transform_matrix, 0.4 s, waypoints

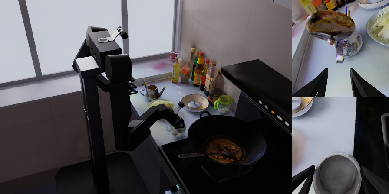R 464 -240 102, 67 6 -74, 9 -100 1, 79. L 357 208 89, 88 5 -47, -13 -93 -35, 40. Base. Camera -254 -1466 1246, 31 76 -56, 93 -38 0
right matrix: 0.734 0.095 0.672 0.464 0.076 -0.995 0.058 -0.240 0.674 0.009 -0.738 0.102; gripper: 0.079
left matrix: 0.455 -0.134 0.880 0.357 -0.372 -0.927 0.050 0.208 0.809 -0.350 -0.471 0.089; gripper: 0.040
base: 0.000 0.000 0.000

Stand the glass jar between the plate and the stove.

right matrix: 0.728 0.095 0.679 0.467 0.083 -0.995 0.051 -0.247 0.681 0.019 -0.732 0.085; gripper: 0.038
left matrix: 0.455 -0.134 0.880 0.357 -0.371 -0.927 0.051 0.208 0.809 -0.350 -0.472 0.089
base: 0.000 0.000 -0.001
